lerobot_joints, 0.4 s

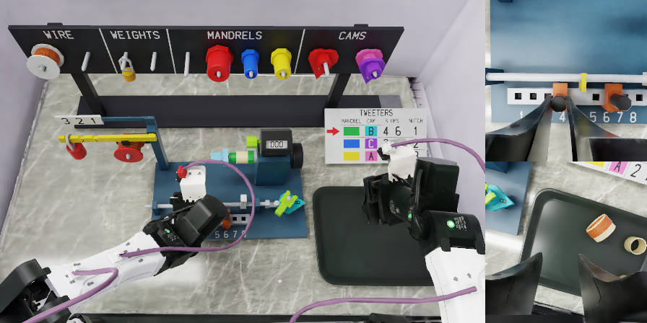R joints -6 61 58 -48 -13 -17, 268 -305 191, 62 17 -76, 27 -96 1, 47. L joints -49 90 49 -15 -35 -39, 289 91 75, 74 1 -68, 2 -100 0, 18. Camera -24 5 951, 46 -3 -89, -2 -100 3
{"right_j1.pos": -6.1, "right_j2.pos": 61.5, "right_j3.pos": 57.7, "right_j4.pos": -48.3, "right_j5.pos": -13.4, "right_j6.pos": -16.7, "right_grip.pos": 54, "left_j1.pos": -48.9, "left_j2.pos": 89.8, "left_j3.pos": 49.3, "left_j4.pos": -14.6, "left_j5.pos": -34.9, "left_j6.pos": -39.1, "left_grip.pos": 21}

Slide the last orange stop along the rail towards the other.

{"right_j1.pos": -6.1, "right_j2.pos": 61.5, "right_j3.pos": 57.7, "right_j4.pos": -48.3, "right_j5.pos": -13.4, "right_j6.pos": -16.7, "right_grip.pos": 53, "left_j1.pos": -49.5, "left_j2.pos": 91.2, "left_j3.pos": 48.6, "left_j4.pos": -12.6, "left_j5.pos": -35.6, "left_j6.pos": -39.3, "left_grip.pos": 0}
